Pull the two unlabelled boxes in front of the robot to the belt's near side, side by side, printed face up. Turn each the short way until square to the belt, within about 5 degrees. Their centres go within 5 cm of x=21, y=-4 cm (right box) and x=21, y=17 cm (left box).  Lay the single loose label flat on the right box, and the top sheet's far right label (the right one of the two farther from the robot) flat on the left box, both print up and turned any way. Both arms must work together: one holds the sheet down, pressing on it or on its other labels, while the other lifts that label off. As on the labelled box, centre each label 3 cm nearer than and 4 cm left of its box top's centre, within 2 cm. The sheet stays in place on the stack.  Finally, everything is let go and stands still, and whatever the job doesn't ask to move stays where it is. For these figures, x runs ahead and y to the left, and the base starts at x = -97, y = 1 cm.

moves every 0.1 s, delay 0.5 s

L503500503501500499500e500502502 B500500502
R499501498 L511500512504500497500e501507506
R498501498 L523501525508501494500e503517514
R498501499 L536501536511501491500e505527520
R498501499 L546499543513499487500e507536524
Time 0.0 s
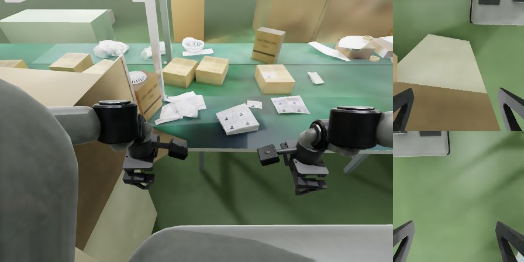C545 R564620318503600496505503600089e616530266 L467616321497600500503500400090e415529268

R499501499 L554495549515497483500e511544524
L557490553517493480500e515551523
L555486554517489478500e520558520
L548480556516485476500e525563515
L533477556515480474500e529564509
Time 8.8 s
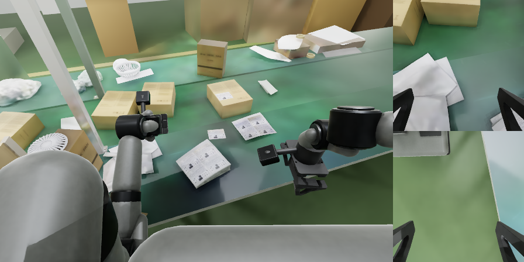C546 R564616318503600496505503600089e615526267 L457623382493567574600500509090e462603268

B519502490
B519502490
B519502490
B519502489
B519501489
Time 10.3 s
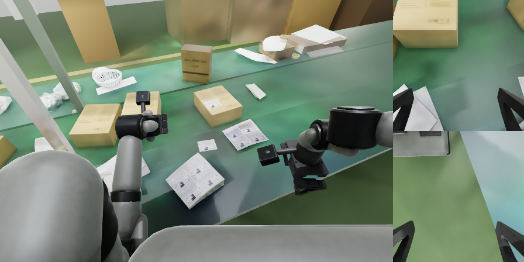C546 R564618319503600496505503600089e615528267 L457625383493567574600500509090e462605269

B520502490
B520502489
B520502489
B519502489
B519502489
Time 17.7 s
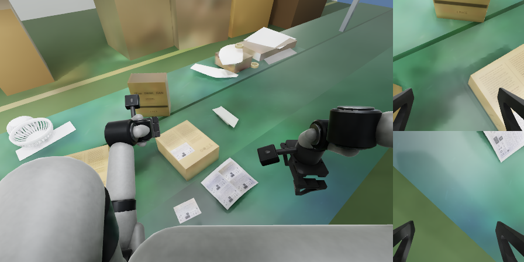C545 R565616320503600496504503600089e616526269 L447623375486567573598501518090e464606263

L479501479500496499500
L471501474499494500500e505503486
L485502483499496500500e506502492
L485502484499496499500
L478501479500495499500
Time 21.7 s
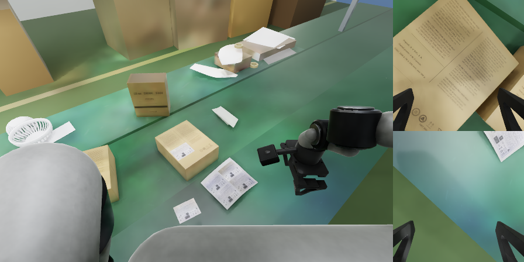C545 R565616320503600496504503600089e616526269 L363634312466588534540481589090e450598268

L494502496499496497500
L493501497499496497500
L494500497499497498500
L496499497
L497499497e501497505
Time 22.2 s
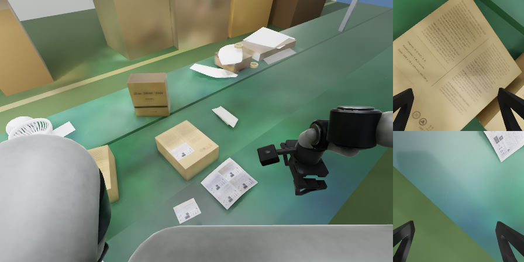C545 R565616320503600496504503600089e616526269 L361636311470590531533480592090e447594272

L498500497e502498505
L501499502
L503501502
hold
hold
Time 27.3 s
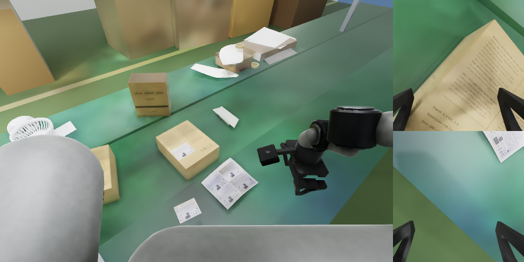C545 R565616320503600496504503600089e616526269 L347649309472587540539472588090e435589267

L519509501499500496500
L517508502500500497500
L518507502500500497500
L519507502499501496500
L516508502499501496500
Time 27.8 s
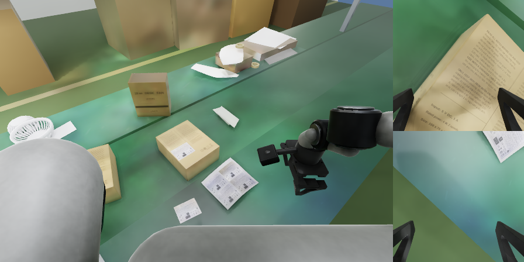C545 R565616320503600496504503600089e616526269 L353648309472588539538473588090e441593267

L514508502500501496500
L515507502500501497500
L517507503500501496500
L517507503500500496500
L516507503500500496500
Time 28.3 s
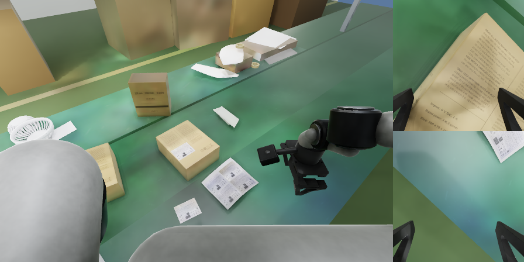C545 R565616320503600496504503600089e616526269 L356648309471588539538473588090e444595267

L514508503500501497500
L512507502500501497500
L511506503500501497500
L510507504500501496500
L510506504500501496500
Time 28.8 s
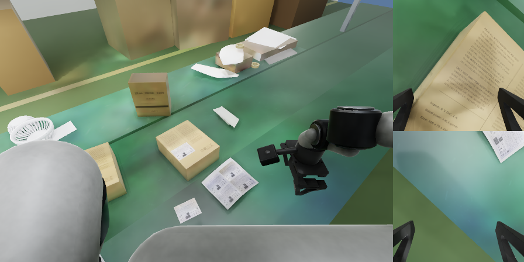C545 R565616320503600496504503600089e616526269 L358648309471588539538473589090e446596267

L511507502500501496500
L510507502500501497500
L510507503500501497500
L510506503500501497500
L509506503500501497500
L509506503
L509506503
L509506503
L509506503
L509506503
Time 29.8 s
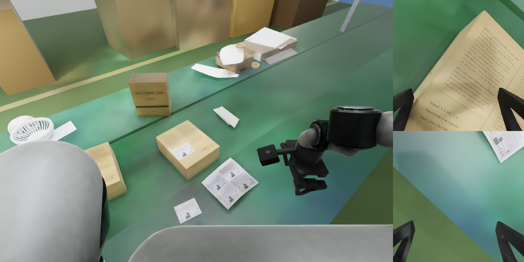C545 R565616320503600496504503600089e616526269 L359648309472588538538473589090e447596267

L509506503
L509506503
L509506503
L509506503
L503503500
L498499498
L497485505502499502500
L496470512504498507500
L504468521503502508500
L509469529503507509500
L509480520501506507500
L513490514499507506500
L517494515498510506500
L518495517499510505500
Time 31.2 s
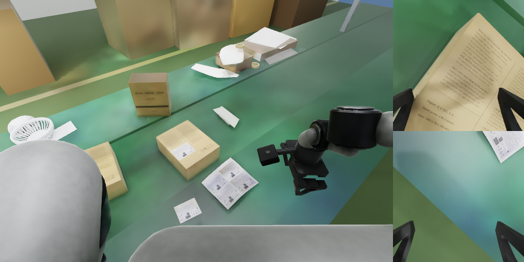C545 R565616320503600496504503600089e616526269 L361642314470586542540472587090e448597268

L516494516499510505500
L518493518499511506500
L517493519499511505500
L515493518499511505500
L517493520499513506500
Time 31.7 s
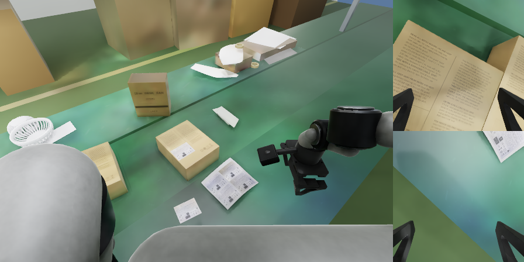C545 R565616320503600496504503600089e616526269 L372637327472584547557475578090e453600267

L510492516500510505500
L507493515500511505500
L509493519500515506500e477494487
L512493524500518505500e471491488
L504492520499516505500
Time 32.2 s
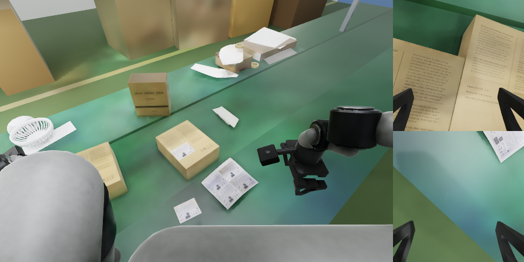C545 R565616320503600496504503600089e616526269 L386637339480583552575479563090e452602263

L500493518499516505500
L503494520500517504500
L500492520500517503500
L498491520500518503500
L496491520501518503500
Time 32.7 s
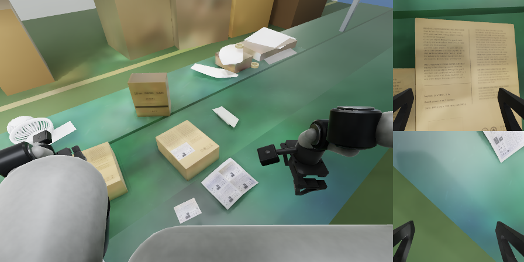C545 R565616320503600496504503600089e616526269 L394637349491583555589481542090e444599260

L496491520501517503500
L495492518501517503500
L495491519501518503500
L493490518501516504500
L493489517501513503500
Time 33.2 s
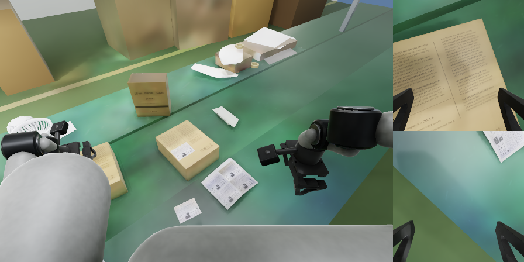C545 R565616320503600496504503600089e616526269 L400638359512584553598481509090e430588261

L493489515501511503500
L492491509501506503500
L492491508502505503500
L494493508502506503500
L494494507501506502500
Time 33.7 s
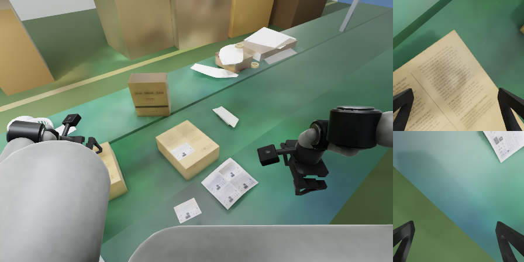C545 R565616320503600496504503600089e616526269 L403638367527584547596480481090e422578267

L494492508501506502500
L494492509502506503500
L495492509502506503500
L494493506501504502500
L494494504
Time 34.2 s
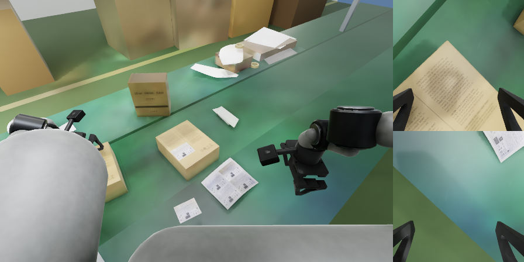C545 R565616320503600496504503600089e616526269 L403638369532584543594479472090e421572271

L495494504
L495496503
L495496502
L495495502
L496496501
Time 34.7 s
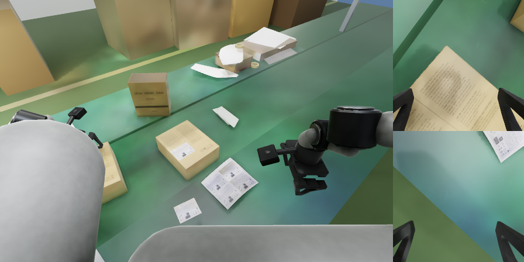C545 R565616320503600496504503600089e616526269 L402637371534585542592480466090e421570275

L497498501
L498498501
L499498500
L499498500
L499498501
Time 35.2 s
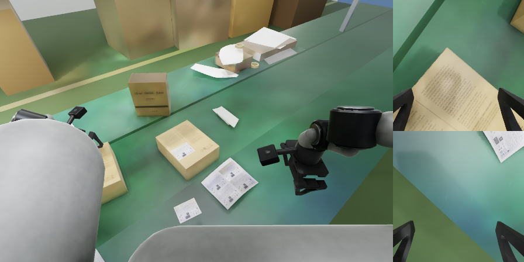C545 R565616320503600496504503600089e616526269 L402637372533585542592481466090e421570275

hold
hold
L492506503498503498500
L483512507496506497500
L483512510496505497500
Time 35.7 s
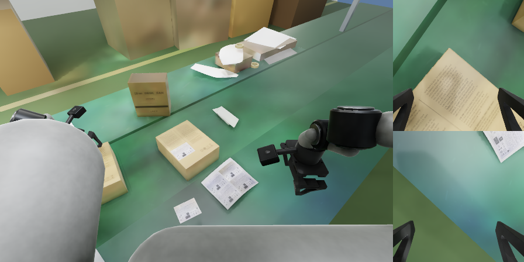C545 R565616320503600496504503600089e616526269 L401636372533585542592482466090e422568277

L496509513499504497500
L507505516500504496500
R502504500 L508516507499503497500e513529512
R500503499 L506525499e508528505
L506522499
R499495500 L505517499
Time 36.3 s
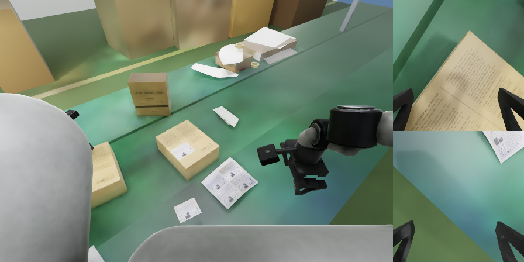C545 R564615320502600496504504600089e616527269 L392639373536586535590478462090e428564289

R500494500 L502512500
R500497498 L501511500
R500497499 L501508500
L501509500
L501509499
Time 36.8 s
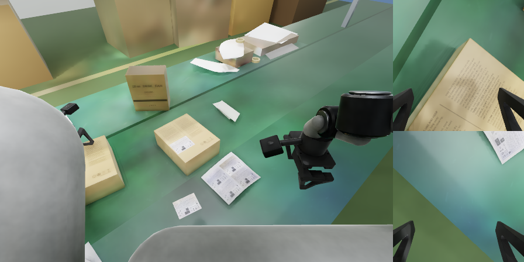C545 R562610320503600497504503600089e613524266 L393639375540585533588474459090e430564295

L501509500
L502510499
L501510499
L501509499
L501507499
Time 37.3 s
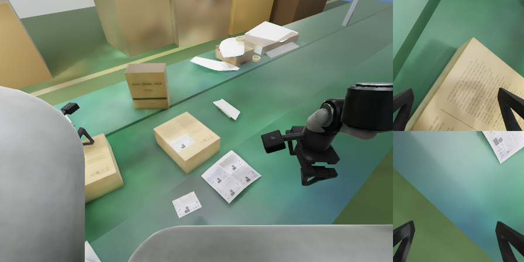C545 R562605318503600496504504600089e614520263 L392637371540585534588475459090e431562292

L501505499
L501504500
L500504500
L500503500
L501503499
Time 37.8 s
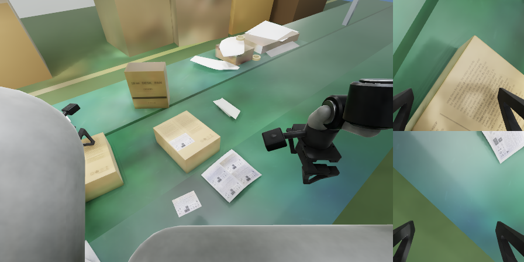C545 R562603318503600497504503600089e614519262 L392637371540585534588475459090e431562292

L500503500
L500502500
hold
hold
L501501498499500498500
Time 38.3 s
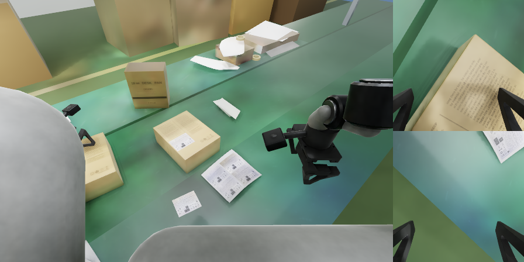C545 R562603318503600496504503600089e614519262 L393638371540585534588475459090e431563292

L503500495499500497500
L505500494498500496500
L506498493498500495500
L507498491497500495500e499471511
L506498489497499495500e499468512
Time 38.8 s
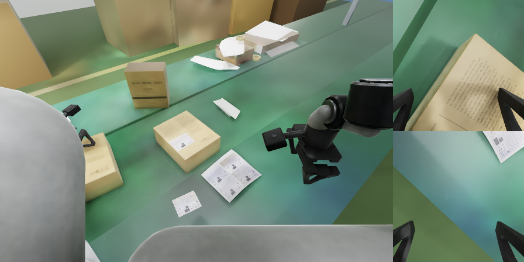C545 R562603318503600496504503600089e614519262 L393638371540585534588475460090e431562292

R500502501 L506498490497499495500
L505500491498499495500
L507501489497499495500
L508501488497499494500
L508501488497500494500
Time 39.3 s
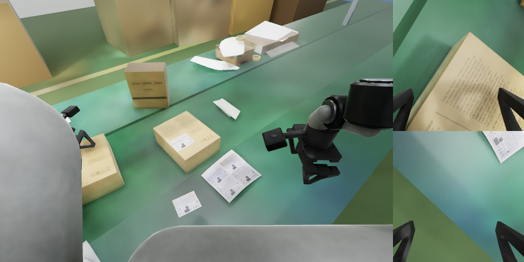C545 R562603318503600496504503600089e614519262 L395637368545583531586468461090e431556294

L508502487497500494500
L509503487497499495500
L510503487497499495500
L509504487497499496500
L509504487497499496500
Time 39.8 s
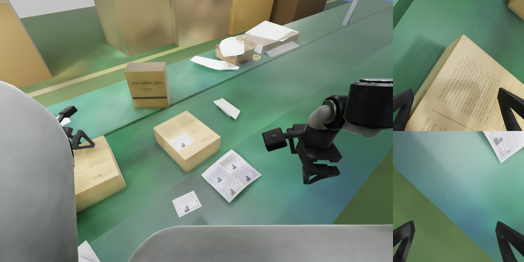C545 R562603318503600496504503600089e614519262 L397634364551581530584461462090e431547296

L509504486496499495500
L508504486496499495500
L509505484496499495500
L508505484497499496500
L506506488497500497500
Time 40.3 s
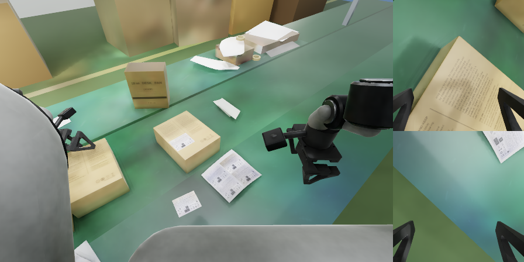C545 R562603318503600496504503600089e614519262 L400633361555578530582456464090e431542297

L505506488497500498500
L506506487497500498500
L506506487497500498500
L504507490497500499500
L504507490497499499500
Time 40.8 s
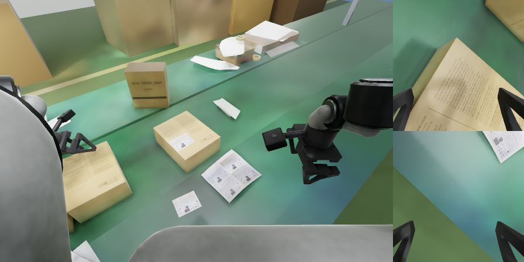C545 R562603318503600496504503600089e614519262 L403632357558576529580451466090e431538297

L505507489497499499500
L505507488497500498500
L504507489497500499500
L503507490
L503507491497500499500
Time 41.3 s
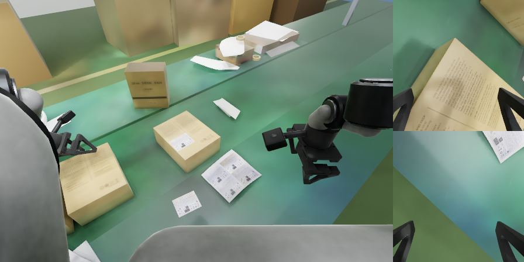C545 R562603318503600497504503600089e614519262 L404632355559575529580450466090e431536297

L503507491497500499500
L502507492
L502506492
L502506493
L502506493
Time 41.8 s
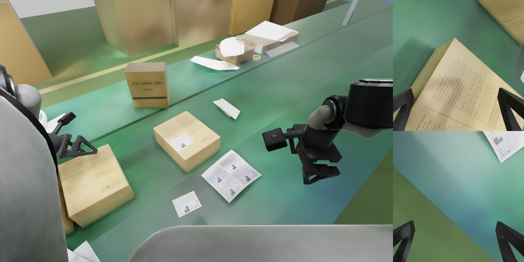C545 R562603318503600496504504600089e614519262 L405632354560575529580449467090e431536297

L502506493
L502506493
L502506493
L502506493
L502506493
L502506493
L498504499
L494502505
L493488508
L493471511
L492458514
L491454516503500501500
L492467512503500501500
L494483507
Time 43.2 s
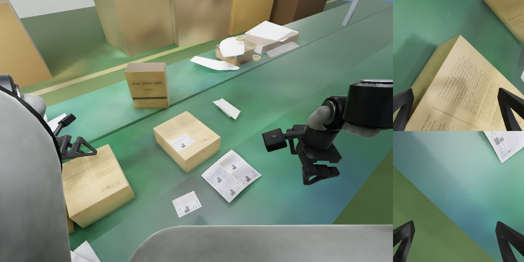C545 R562603318503600496504504600089e614519263 L404633354561575525579446470090e431536297

L497493503
L498493503
L498492504
L498492504
L498494503
